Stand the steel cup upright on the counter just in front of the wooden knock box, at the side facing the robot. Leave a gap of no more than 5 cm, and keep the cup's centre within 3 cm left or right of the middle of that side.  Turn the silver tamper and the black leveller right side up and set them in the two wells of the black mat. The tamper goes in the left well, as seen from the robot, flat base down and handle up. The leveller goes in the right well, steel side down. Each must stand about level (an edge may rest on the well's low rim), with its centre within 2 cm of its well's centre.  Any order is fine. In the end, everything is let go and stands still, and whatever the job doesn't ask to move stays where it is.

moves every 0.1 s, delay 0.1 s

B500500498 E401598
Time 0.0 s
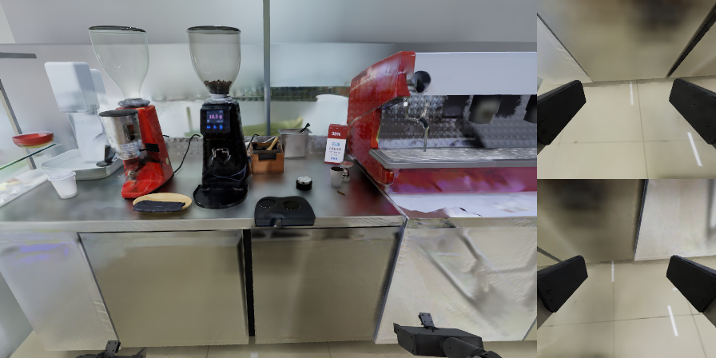C525 R604677375503568573600501495086e607637251 L402686362499565576600502499086e397640236 E496528

L501496502 E401598
L501496503 E443555
L500498502 E487512
L500498501
L500498501
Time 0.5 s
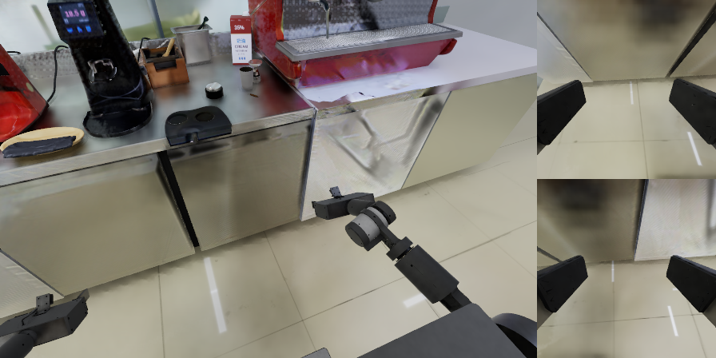C544 R550669398479568570596501528086e592628284 L364677319474565572595502532086e401632198 E480544

R497499502e497499504
R487493506498502498500e488496513
R476483512497504495500e475491526
R469469519499506493500e465484536
R468452523501510491500e458476542
R471431525505513489500e453467545
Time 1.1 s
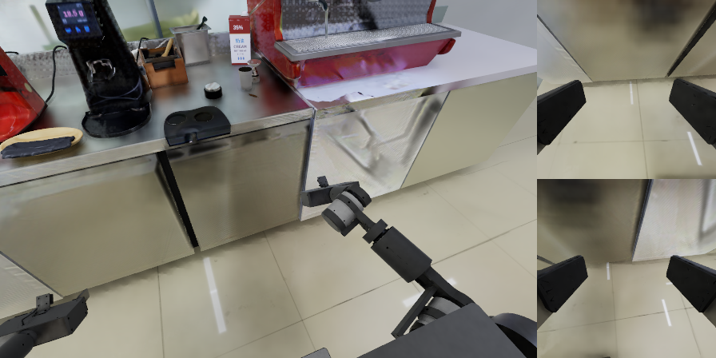C544 R537653406497571571598489515086e577618298 L364677319474565572595502532086e401632198 E480544

R478409524510517488500e451458543
R487392518514520489500e452452538
R494381510519521491500e456448531
R499382499521521493500e462450522
R503394490520520496500e469454515
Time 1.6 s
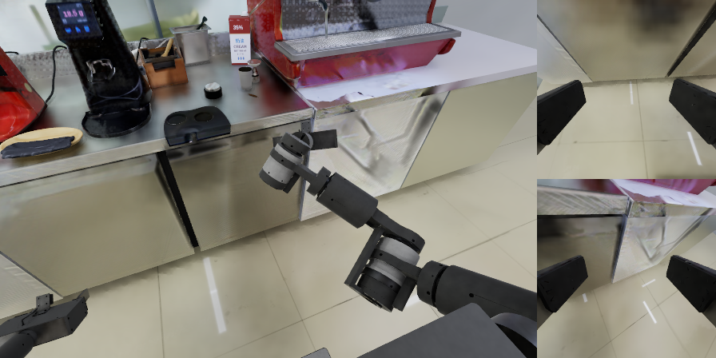C544 R533597411536545581593476472086e557598314 L364677319474565572595502532086e401632198 E480544

R503416486517516498500e478464509
R503448489511509499500e488479504
R501480495504503499500e496493501
R500497499
hold
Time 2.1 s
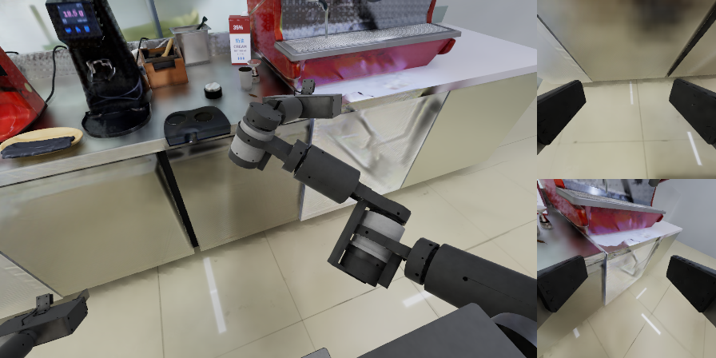C544 R534579407546534582589479459086e550587317 L364677319474565572595502532086e401632198 E480544

hold
hold
L504496505501500499500e500500503
L517486519503502495500e498500513
L534471538505504491500e495499525
L551455552507506488500e493496538
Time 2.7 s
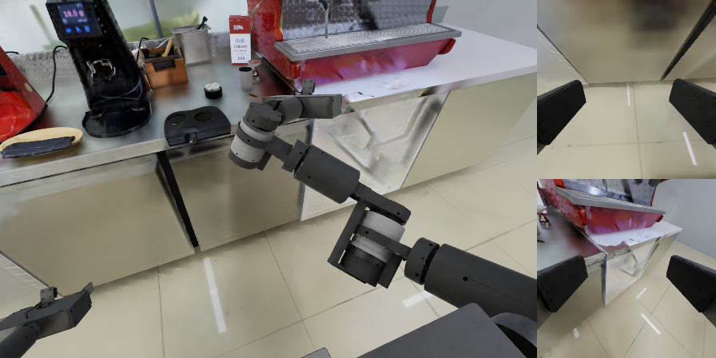C544 R534579407546534582589479459086e550587317 L371671327481563575595494530086e399630205 E480544

L567439559509509485500e492493547
L582426559508513484500e491487554
L595415552507517485500e490480560
L604408539506520488500e491473563
L608409521503522491500e492466563
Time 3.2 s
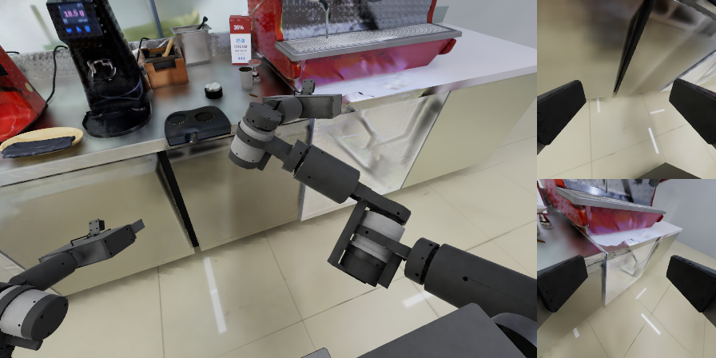C544 R534579407546534582589479459086e550587317 L422627355522553582593464499086e395620234 E480544

L606415501501523496500e493459560
L599426483499524501500e495454555
L587441469498523506500e498451549
L572457460498520510500e499450542
L555472457497516513500e501452534
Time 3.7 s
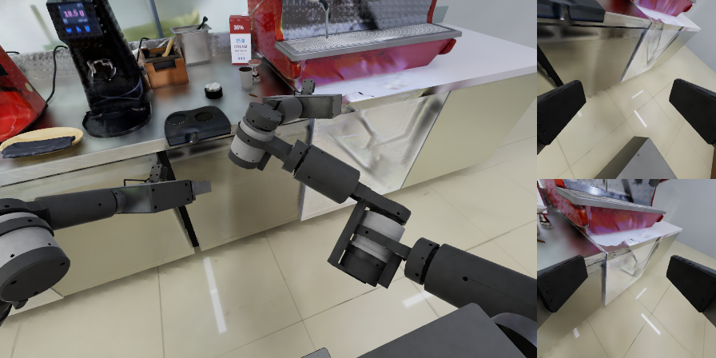C544 R534579407546534582589479459086e550587317 L468596343547559566588469464086e393598259 E480544

L538484460497513514500e503455527
L525491466498510513500e503463520
L514496475499507511500e502472513
L507498486500504507500e502483507
L502500495e500494503
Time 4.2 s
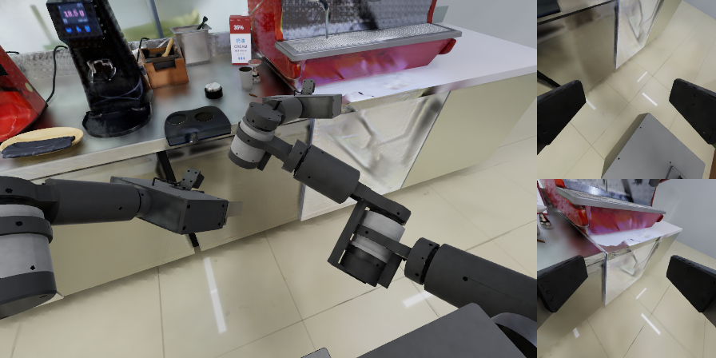C544 R534579407546534582589479459086e550587317 L478592330544569558587484453086e394583269 E480544

hold
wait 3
B505501501
B510501501
B515502501
B518503501
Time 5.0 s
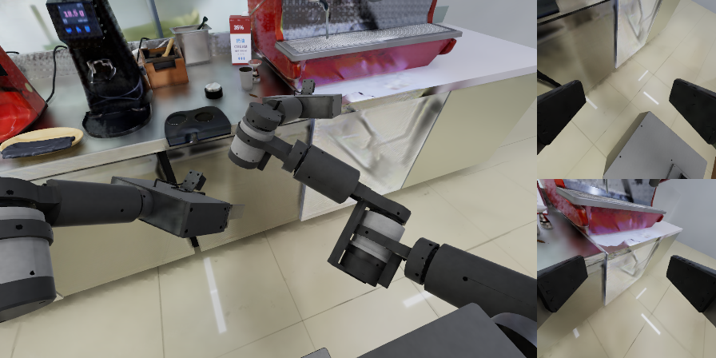C544 R534579408546534582589479459086e550587318 L477593330544569557587484453086e394582270 E480544

B519503501
B519503501
B519503501
B519503501
B519503501
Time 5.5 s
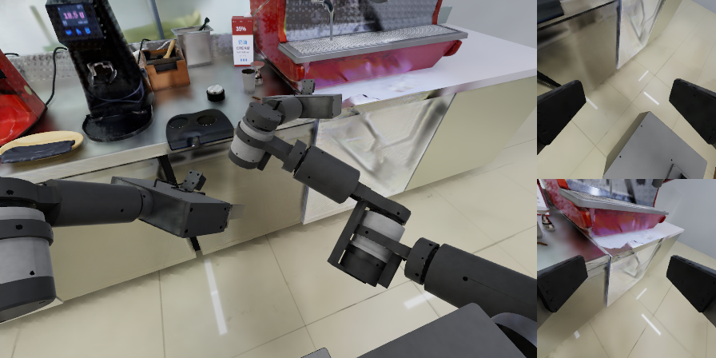C544 R532579409546534582589479460086e548588319 L476593331543569558587484453086e393583270 E480544

B519503502
B519503502
B519503501
B519503501
B519504501
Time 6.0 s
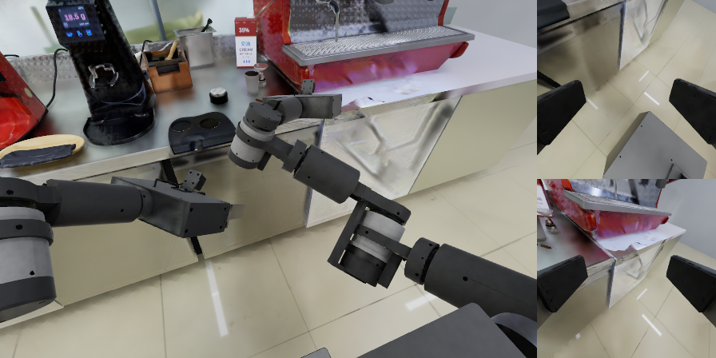C543 R531581412546534582589479459086e547589322 L474594334544569558587484453086e391584273 E480544

B519504501
B519504501
B519503502
B519503502
B519503502
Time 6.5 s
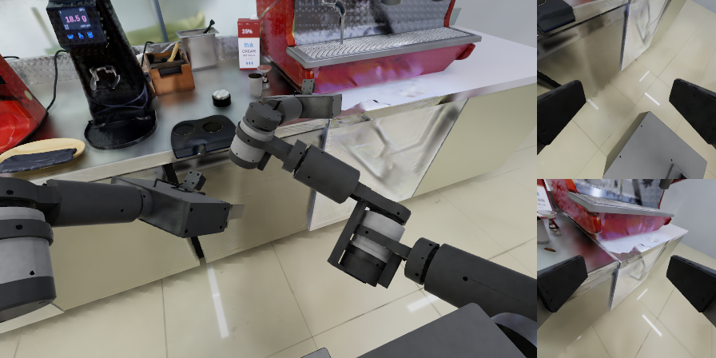C544 R533581414546534582589479459086e549589323 L477595335543569558587484453086e393584274 E480544

B519503501
B519503501
B519503501
B519503501
B519503501
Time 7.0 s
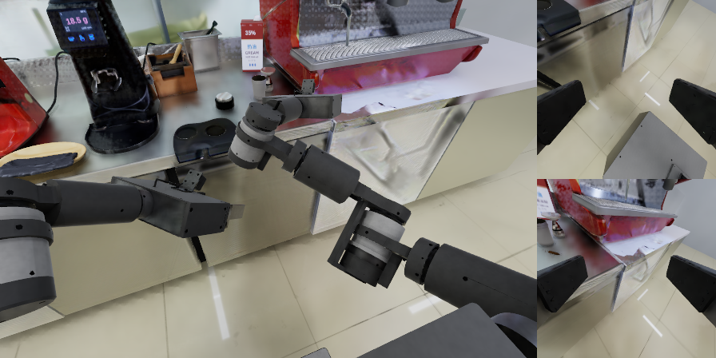C544 R533584405547534582588479458086e548593315 L475598328544569557586484452086e391587268 E480544

B519503501
B519503502
B519503502
B519504501
B519504501
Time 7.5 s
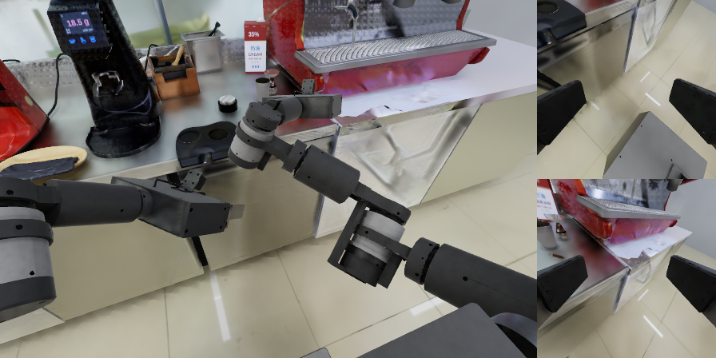C544 R535580409546534582589479459086e551588319 L479593331543569558587484453086e395583270 E480544

B519504501
B519503501
B519503502
B519503502
B519503502
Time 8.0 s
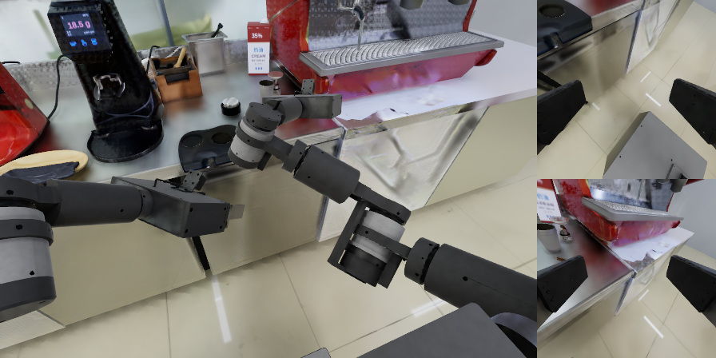C544 R531582411546534582589479459086e547590321 L474596333544569558587484453086e391585273 E480544

B519503501
B519503501
B519503501
B519503501
B519503501
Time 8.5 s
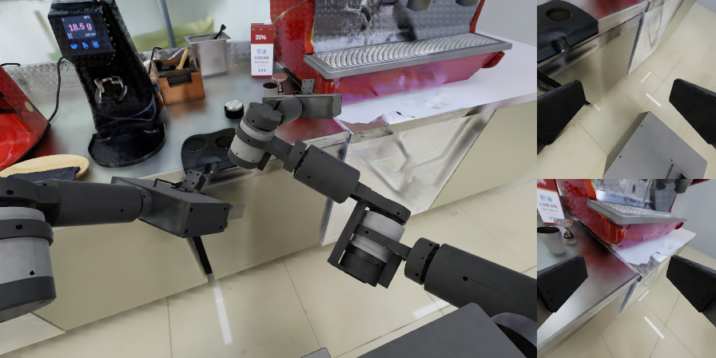C543 R532580410546534582589479459086e548588319 L476594332544569557587484453086e392583271 E480544

B519503501
B519503501
B519504501
B519504502
B519504502
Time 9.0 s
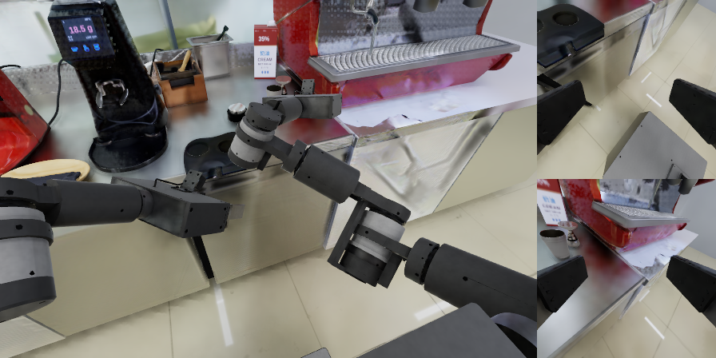C544 R532585408545534582589479460086e549594317 L476599329543569558587484454086e394589268 E480544

B519503501
B519503501
B519503501
B519503502
B519503502
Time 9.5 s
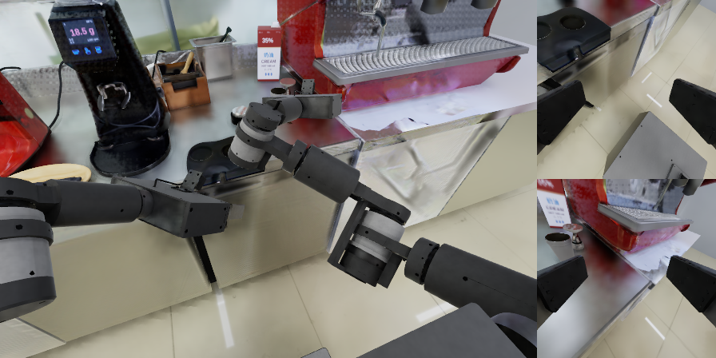C543 R532578410545534582589479460086e549586320 L476591332543569558587484454086e393581271 E480544

B519503502
B519503501
B519503501
B519503501
B519503501
